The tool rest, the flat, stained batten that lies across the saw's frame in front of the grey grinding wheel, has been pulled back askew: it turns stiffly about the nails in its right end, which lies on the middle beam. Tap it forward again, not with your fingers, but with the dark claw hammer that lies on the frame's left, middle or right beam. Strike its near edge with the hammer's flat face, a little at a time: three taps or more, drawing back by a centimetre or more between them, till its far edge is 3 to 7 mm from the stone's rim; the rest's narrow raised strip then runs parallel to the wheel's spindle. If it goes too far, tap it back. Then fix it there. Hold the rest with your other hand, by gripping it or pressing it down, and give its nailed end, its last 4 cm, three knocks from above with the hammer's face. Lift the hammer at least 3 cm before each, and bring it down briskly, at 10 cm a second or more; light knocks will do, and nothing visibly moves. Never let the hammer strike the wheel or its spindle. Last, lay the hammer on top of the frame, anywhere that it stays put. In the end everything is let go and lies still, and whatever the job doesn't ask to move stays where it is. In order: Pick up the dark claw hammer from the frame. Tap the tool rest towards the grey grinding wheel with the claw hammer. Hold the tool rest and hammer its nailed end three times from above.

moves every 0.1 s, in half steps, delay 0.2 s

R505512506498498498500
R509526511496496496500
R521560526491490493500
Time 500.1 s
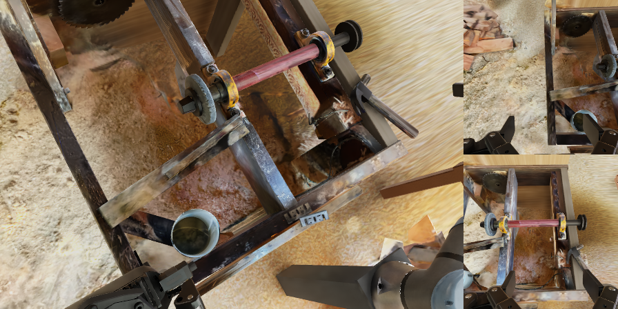C568 R629611324476587543587499549087 L495611243474587541586501551087

R531590539489484491500
R542622554484478488500
R551646563480474484500
R558660570478470482500
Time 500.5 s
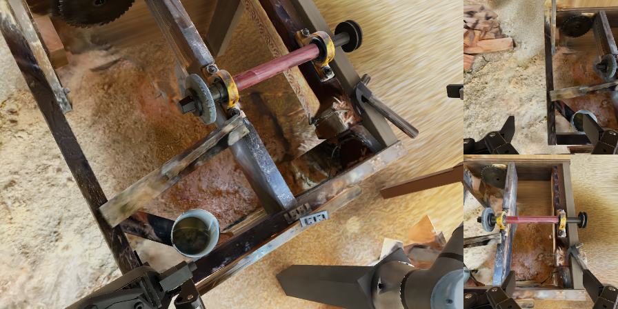C568 R632618327477589539585498553087 L495611243474587541586501551087

R563670573476470483500
R565674573476468483500
R567676575476468483500
R567678575476470483494
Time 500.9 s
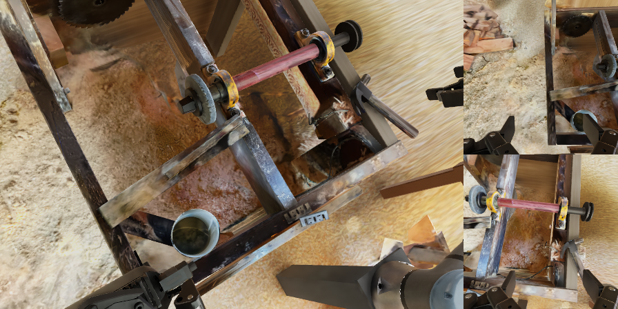C568 R639638335480594528577498563087 L495611243474587541586501551087

R567678575478470482494
R565678575478472482488
R565678575480472484488
R565678575480474484485
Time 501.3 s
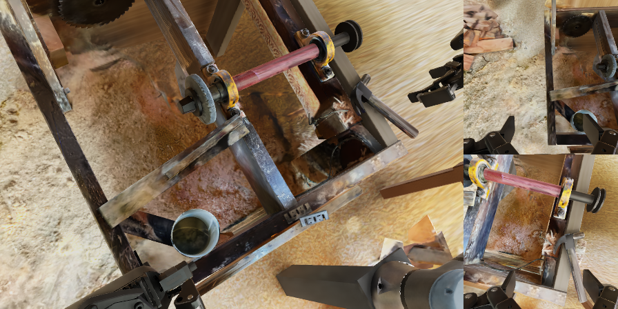C568 R646659345485597516569499573084 L495611243474587541586501551087

R565678575480474484487
R563668571480476486486
R560660570482476486488
R549630557484480488491
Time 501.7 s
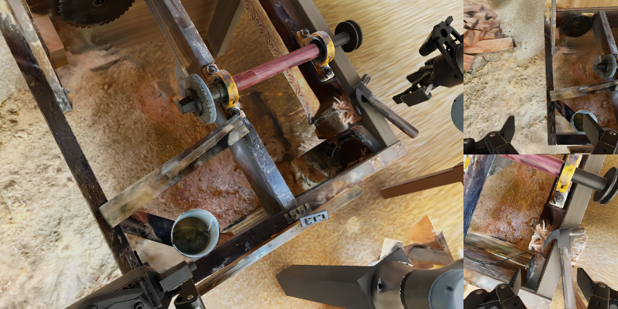C568 R654680353490599506560501580071 L495611243474587541586501551087

R539604546489484491493
R526568531493490495500
R516542520496494496500
R509522511
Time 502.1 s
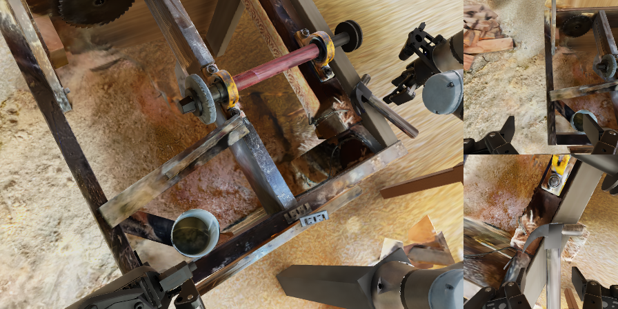C568 R660695360495600500554503584063 L495611243474587541586501551087

R505510507
R502504504
hold
hold
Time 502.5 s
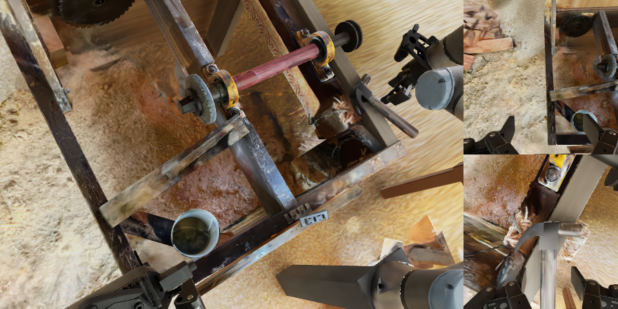C568 R661698361495600498553504585062 L495611243474587541586501551087

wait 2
R500508500
R498516500
R498540500502500498500
R498562498
R496580498502500496500
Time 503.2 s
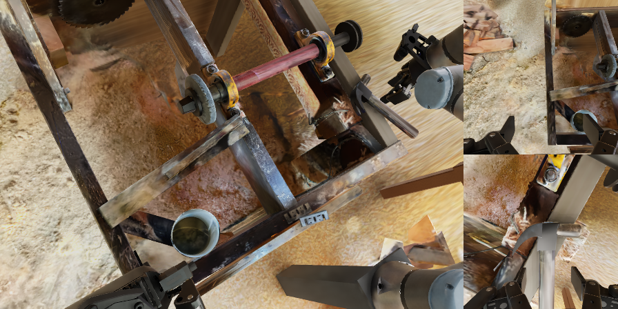C568 R661699362495600499552504585062 L495611243474587541586501551087

R494590499501500494500
R494580499
R496568498
R496546496500500496460
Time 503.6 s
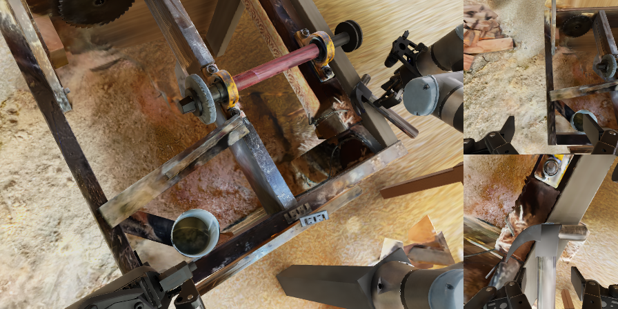C568 R660708362497600500553502585062 L495611243474587541586501551087

R498530496500500498460
R498516496500500498460
R498508496
R500504496500498500460
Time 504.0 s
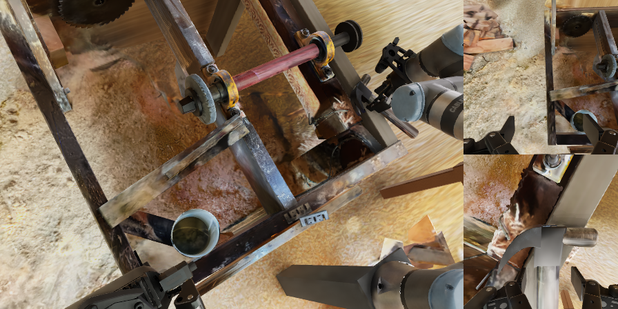C568 R660713362499600500553501585050 L495611243474587541586501551087

R500504496500498500465
R500502496500498500471
R500502496500500500471
R500502496498500500471
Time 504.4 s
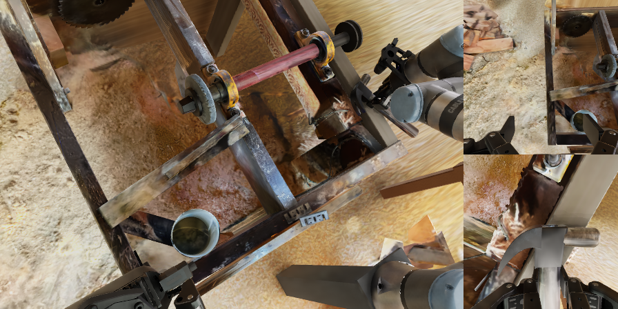C568 R660714362499600500552500585030 L495611243474587541586501551087

R500502496
R500502496
R500502496
hold
R500496498498498500490
R500488498498494500490
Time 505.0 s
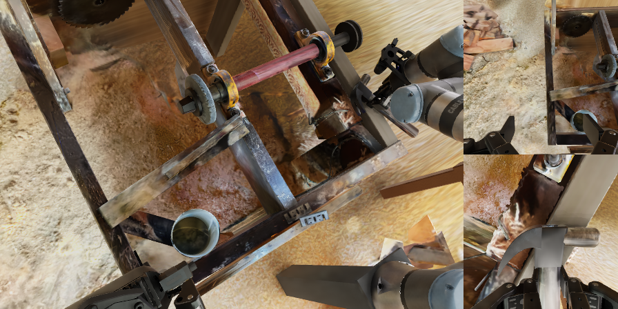C568 R660714362499600500552501585030 L495611243474587541586501551087

R500476500498480500490
R500464504500468500490
R504464516500446502490
R507468523500430502490
R510480531498414502490
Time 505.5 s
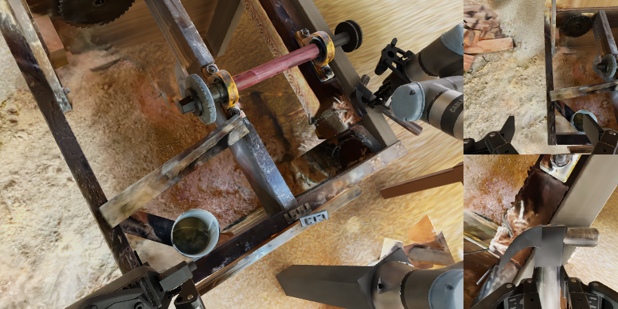C568 R660712361499600499544502590030 L495611243474587541586501551087

R512490537498402502490
R512500537496398502490
R514504537496398502490
R512504531498416502490
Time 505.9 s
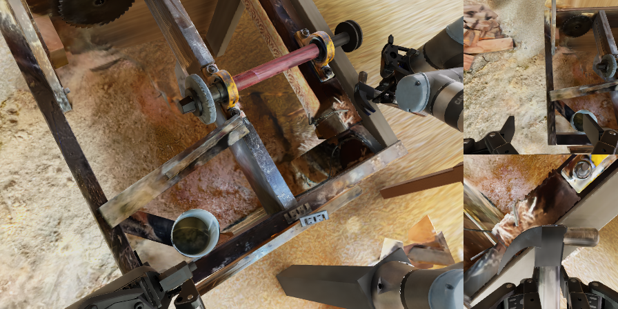C568 R661710364499600498514502599030 L495611243474587541586501551087

R509504527498432502490
R506502517498456502490
R503500512500472500490
R503498508500486500490
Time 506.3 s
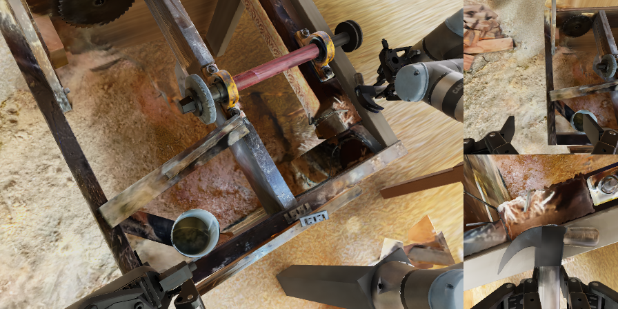C568 R663711368499600496475504597030 L495611243474587541586501551087

R502498504500494500490
R502496504
R500496502
R500496502
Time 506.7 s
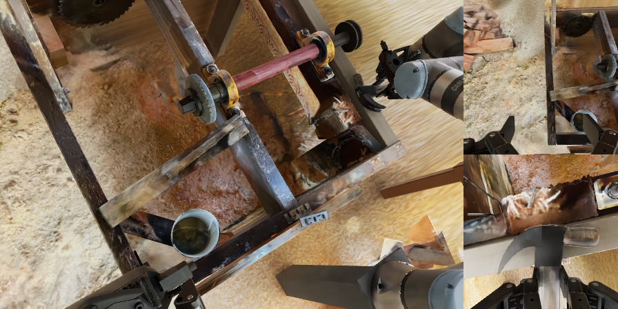C568 R663711369499600496469504595030 L495611243474587541586501551087

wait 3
R500502500
R500506500
R500514500
R500522500
R500524498
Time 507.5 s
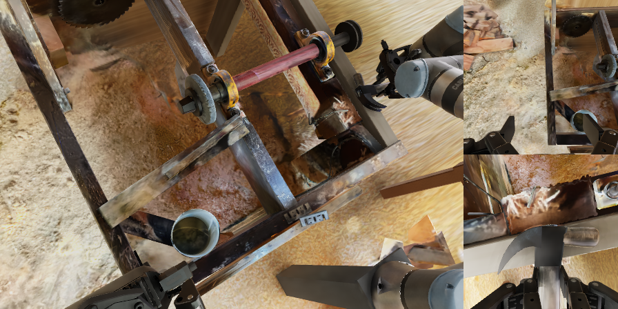C568 R663710369499600496469504595030 L495611243474587541586501551087

R500524498
R500518498500500500533
R500514498500500500533
R500510498500500500533
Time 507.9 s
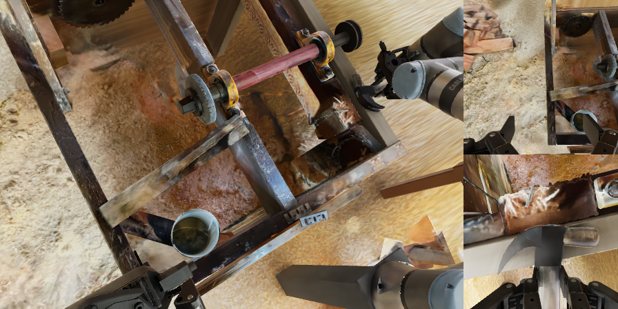C568 R663713370499600496469504595030 L495611243474587541586501551087

R502508498500498500533
R502506496498498500528
R502506496498498500513
R502506496
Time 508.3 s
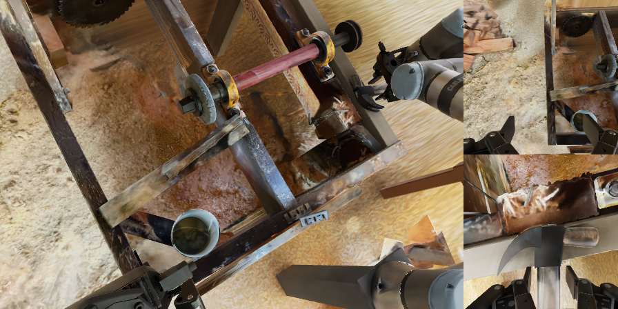C568 R663713370499600496469503595062 L495611243474587541586501551087

R500504496
hold
hold
hold
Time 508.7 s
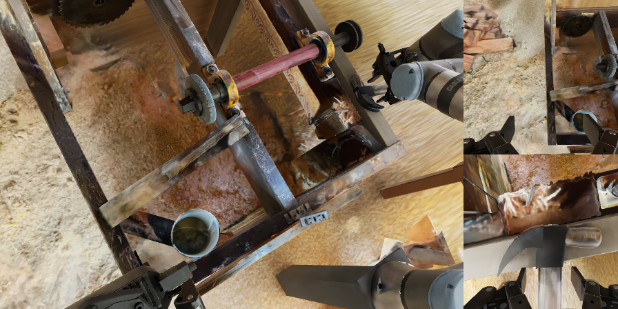C568 R663714369499600496468504595062 L495611243474587541586501551087

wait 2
R504498504499500506500
R511500505495500513500
R523500509489498529500
R534500514483496546500
R542504517477496563500
R546504519472496576500
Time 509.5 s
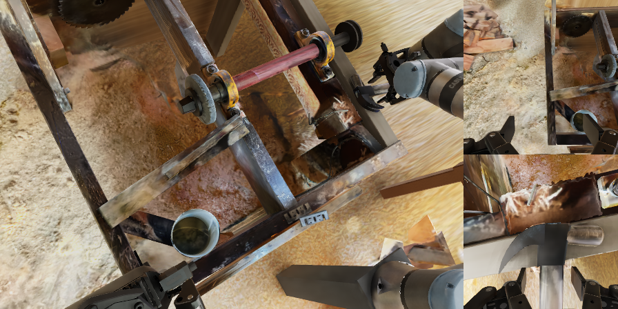C568 R664714369492599492468505595062 L495611243474587541586501551087

R542506517469496584500
R540506516468496590500
R532506512470498588500
R525506511469498584500
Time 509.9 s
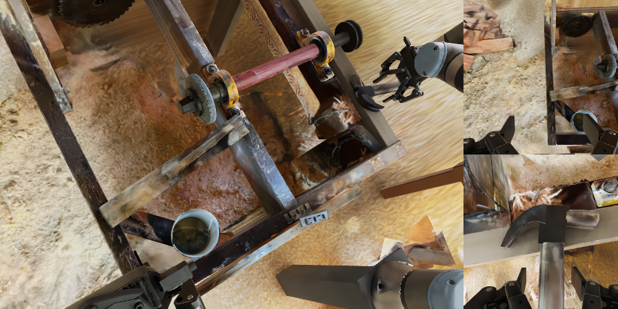C568 R669715371462590479464506593062 L495611243474587541586501551087

R517504508476500569500
R511502507480500555500
R507502505488500536500
R505500506492500521500
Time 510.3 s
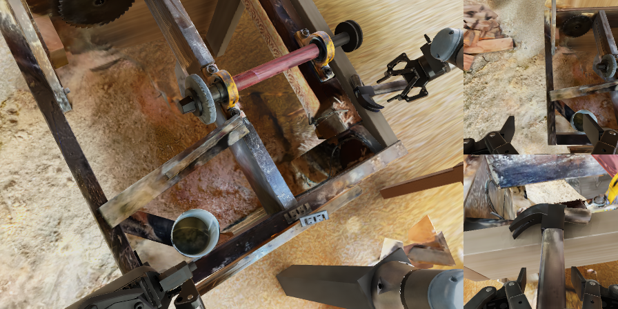C568 R672716371436570468461505592062 L495611243474587541586501551087

R504500504497500512500
R502500504
hold
hold
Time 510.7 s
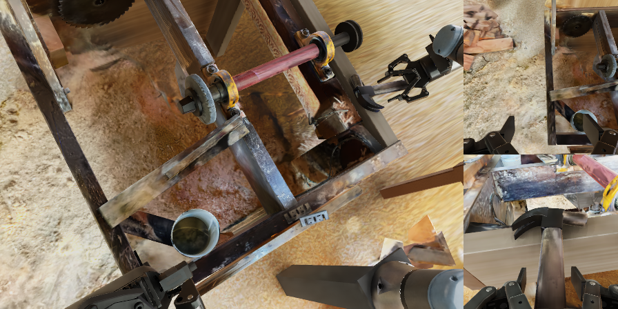C568 R672716372430563466460505592062 L495611243474587541586501551087

hold
hold
hold
hold
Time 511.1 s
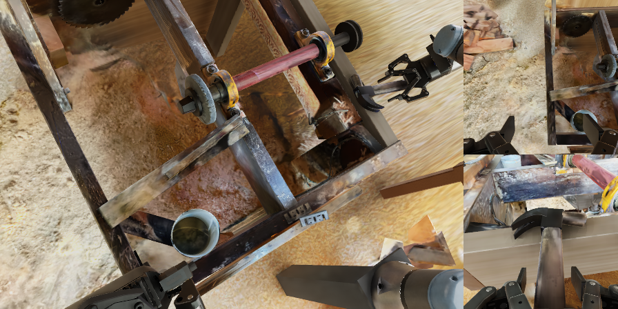C568 R672716372429562467460504592062 L495611243474587541586501551087

hold
R502496502502500496490
R506492503503500492490
R506492503503500494460
R504492502503500494460
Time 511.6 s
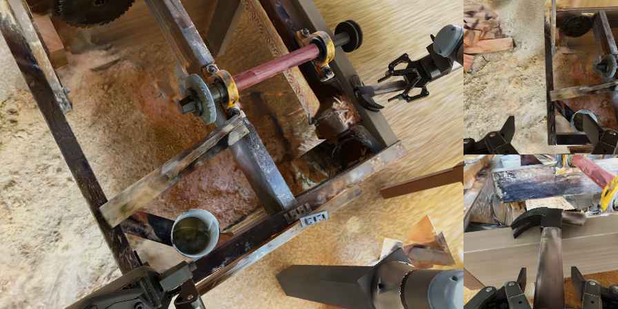C568 R673716372429563467461504592062 L495611243474587541586501551087

R500494500502500496460
R498496500500500498460
R498498498500500500460
R498498498500500500469
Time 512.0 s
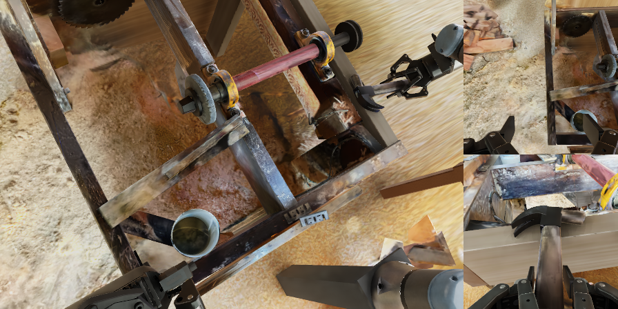C568 R673716373431565468461504592031 L495611243474587541586501551087

R498498498500500500469
R498498498500500500469
hold
hold
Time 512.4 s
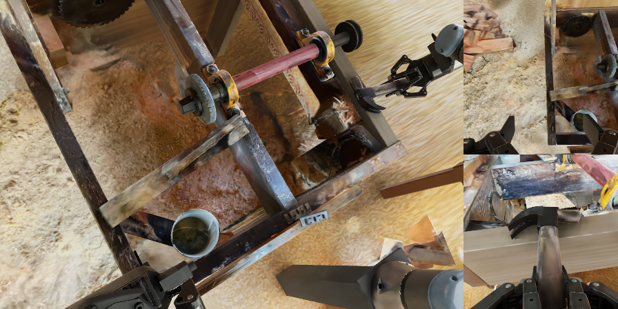C568 R673716372431565468461504592031 L495611243474587541586501551087

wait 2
R500490502
R500480502
R500452502
R500426502
R500404502
R500388502
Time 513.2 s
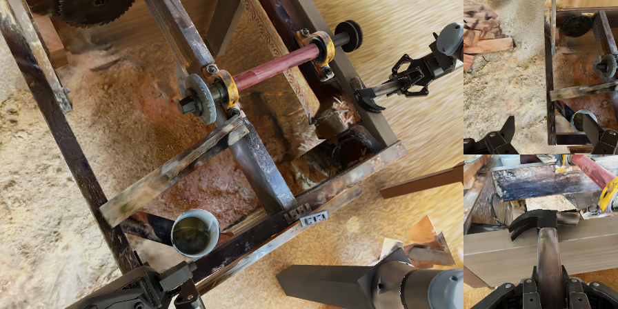C568 R673712372431565468461504592031 L495611243474587541586501551087

R500400502
R500414502
R500442502
R500464502
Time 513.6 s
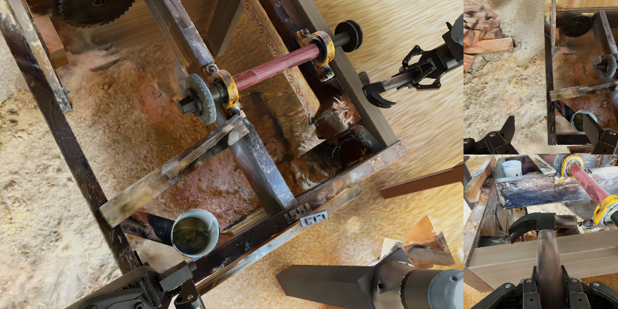C568 R673701372431565468461504592031 L495611243474587541586501551087

R500480502
R500490502
R500494500
R500498500
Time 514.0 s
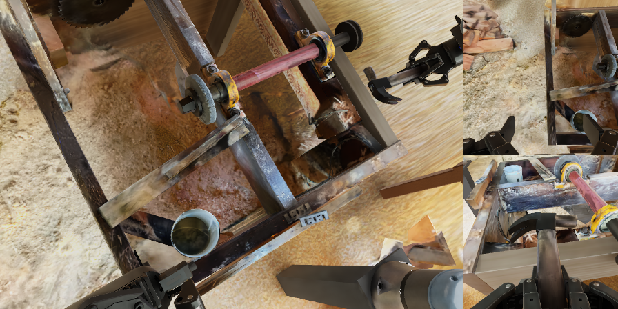C568 R673696373431565468461504592031 L495611243474587541586501551087

hold
hold
hold
hold
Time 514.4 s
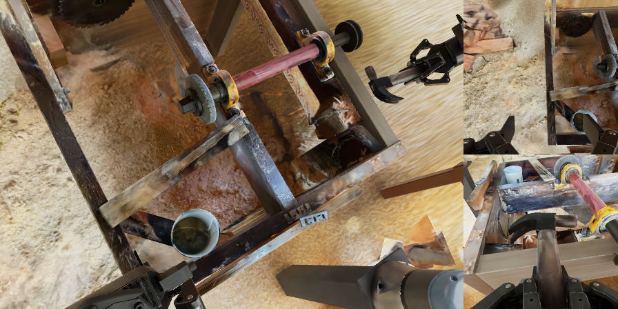C568 R673695373431565468461504592031 L495611243474587541586501551087

R487504491
R474502481500498498490
R438502455501498494490
R406498432503496492490
R375498410503496490490
R353496394503494488490
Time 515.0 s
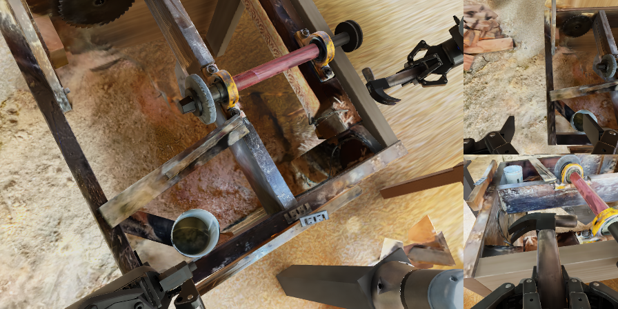C568 R668695370432566468460504592031 L495611243474587541586501551087

R340496384504494485490
R331496377504494485490
R328496373504494485490
R326496371504494485490
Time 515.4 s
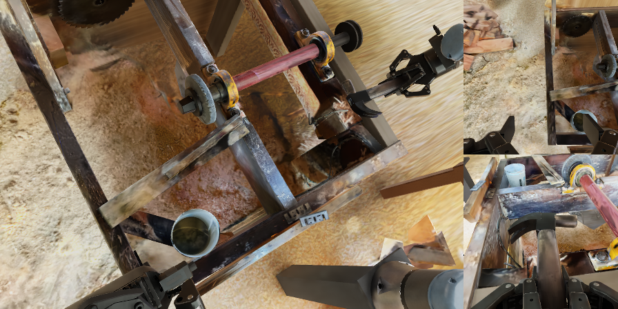C568 R650695357436570467458505591031 L495611243474587541586501551087

R326496371504494483490
R326496371504494483490
R326496373504494483490
R326496373504494485490
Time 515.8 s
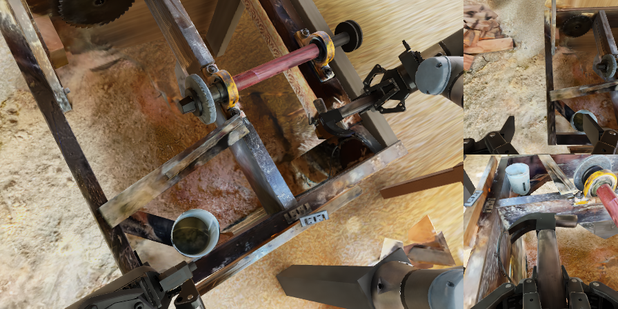C568 R632694344441574467457506590031 L495611243474587541586501551087

R326496373504494485490
R326496373504494485490
R326496373504494485490
R326496373504494485490
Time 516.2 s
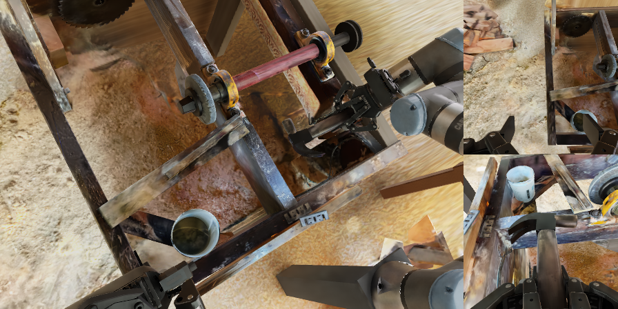C568 R608694328448579467455507589031 L495611243474587541586501551087

R326496373504494485490
R326496373504494485490
R326496373504494483490
R326496373504494483490
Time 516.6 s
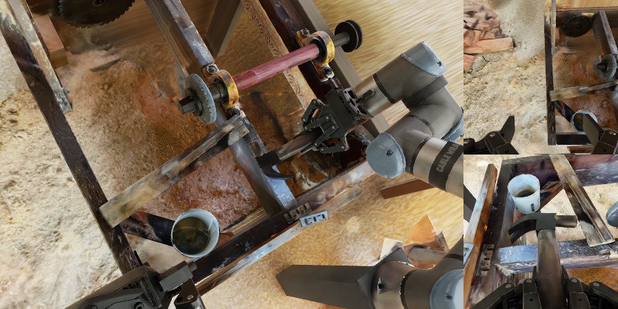C568 R587693313454582467453509588031 L495611243474587541586501551087

R326496373504494483490
R326496373506494485490
R324496373506494485490
R322496373506494485490
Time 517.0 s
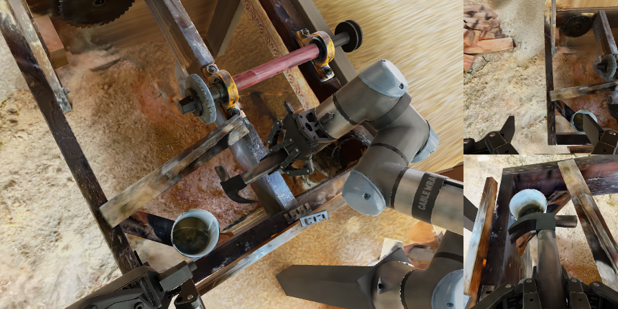C568 R566693298461586467451511587031 L495611243474587541586501551087

R325498375504494485490
R329500377504494485490
R353518394505496487490
R375536410503496490490
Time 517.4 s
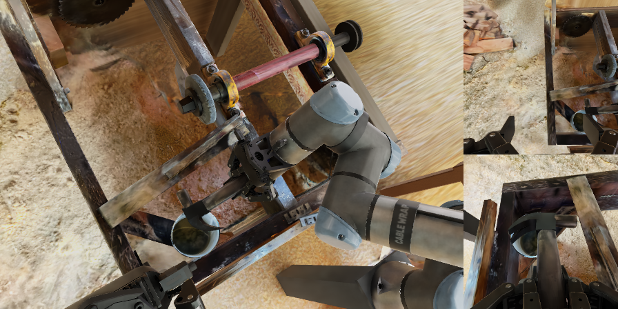C568 R545692283467589468450512586031 L495611243474587541586501551087

R414560437503498492490
R443580460
R467578480
R483570490
